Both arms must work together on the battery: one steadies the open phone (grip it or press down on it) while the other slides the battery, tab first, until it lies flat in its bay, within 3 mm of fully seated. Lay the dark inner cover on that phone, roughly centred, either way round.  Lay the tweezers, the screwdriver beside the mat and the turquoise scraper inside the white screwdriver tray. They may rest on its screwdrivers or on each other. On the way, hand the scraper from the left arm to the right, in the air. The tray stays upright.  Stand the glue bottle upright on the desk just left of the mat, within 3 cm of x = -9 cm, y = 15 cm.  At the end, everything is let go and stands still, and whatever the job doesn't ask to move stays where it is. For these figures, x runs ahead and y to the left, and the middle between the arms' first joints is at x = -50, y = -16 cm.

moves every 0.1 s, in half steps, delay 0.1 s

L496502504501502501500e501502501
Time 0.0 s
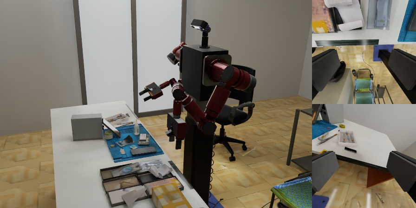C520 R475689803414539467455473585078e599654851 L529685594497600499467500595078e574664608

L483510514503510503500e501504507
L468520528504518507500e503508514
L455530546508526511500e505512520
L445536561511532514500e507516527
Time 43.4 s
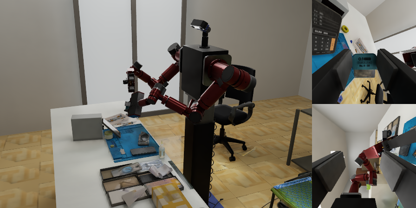C520 R465634703514500401500600500056e499664815 L457660690440533573511413548038e562660639

L514386514562488490490e520516514
L517400503555492491490e518514513
L517418497545494492490e517512512
L514440497534496495490e513510510
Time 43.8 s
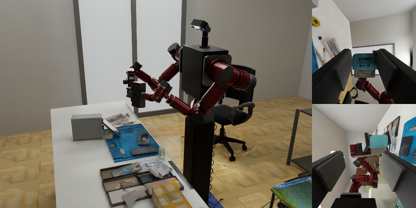C520 R465634703514500401500600500056e499664815 L460638691436506577502400508038e566663642

L509466497520498498490e508506506
L504488499507500499490e501502501
L500498500
hold
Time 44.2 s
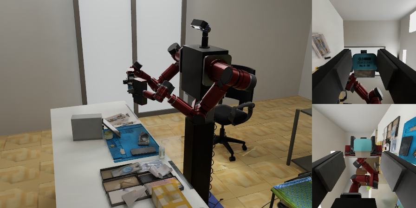C520 R465634703514500401500600500056e499664815 L461634691435500576500400500038e567664643

hold
hold
R504500493500500500494
R509500486500500500494
R514500483
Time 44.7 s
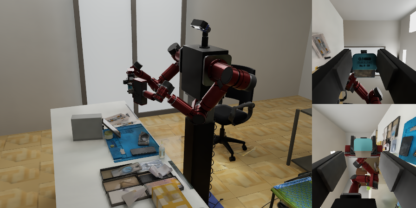C520 R466634702514500401500600500051e499664814 L461634691435500576500400500038e567664642

R516500482 Le500504477
R514500480 Le500504475
R513500479 L501504499
R509500489
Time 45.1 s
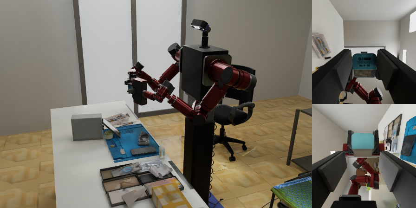C520 R468634698514500401500600500051e500664812 L461634691435500576500400500038e567665640

R506500489
R505500485
R503500489 Le500502480
R503500489 Le500502480
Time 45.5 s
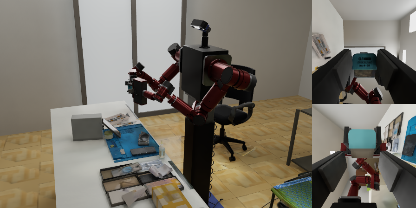C520 R469634696514500401500600500051e500664810 L461634691435499576500400499038e567665639

R502500487
R503500489
R501500496500500500460
R501500499500500500460
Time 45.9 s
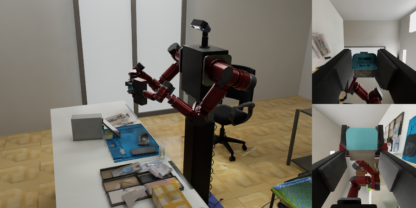C520 R470634694514500401500600500034e500663809 L461634691435500576500400500038e567665638

R500500500500500500466
R500500500500500500468
R500500500500500500468
R500500500500500500468
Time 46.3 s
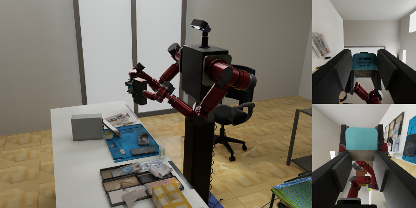C520 R470634694514500401500600500033e500663809 L461634691435500576500400500038e567665637

L500500500500500500515
L500500500500500500515
L500500500500500500511
hold
hold
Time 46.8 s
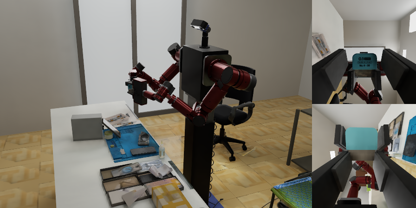C520 R470634694514500401500600500033e500663809 L461634691435500576500400500053e567665637

hold
R499492504 L501494496
R497486508 L503488492
R494484511 L503484489
R494484511 L504482487
R494484511 L504484487
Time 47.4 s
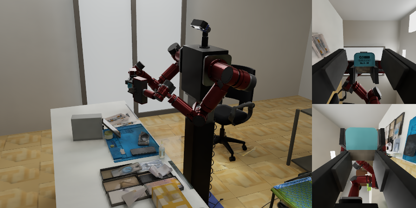C520 R469631696514500401500600500033e499663810 L462631689436500576500400500052e566664636

R494484511 L503486489
R497490506 L502492493
hold
hold
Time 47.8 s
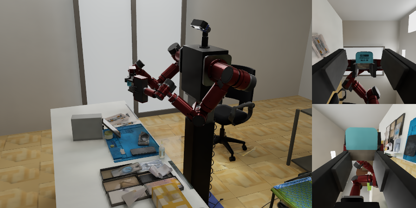C520 R468629697514500401500600500033e497662811 L462629688435500576500400500052e566664635

hold
R499524501508498506490e497498503
R494590506531496523490e488492511
R480668522559496543490e478484524
R456728564581492555490e473476532
